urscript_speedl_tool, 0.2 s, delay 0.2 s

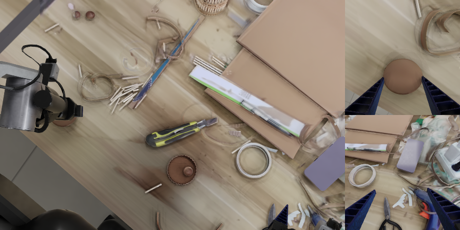R 312 908 -21, 32 62 72, 91 0 -41, 103. L -294 994 247, 1 98 18, 100 0 -2, 74. Camera 1023, 0 97 24, 100 0 0

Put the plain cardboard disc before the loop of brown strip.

speedl(in_tool([0.000, 0.000, 0.000, 0.00, 0.00, 0.00]), a=5) # right
rq_move(0) # right
speedl(in_tool([-0.005, -0.004, 0.021, 0.00, 0.00, 0.00]), a=5) # left
rq_move(88) # left
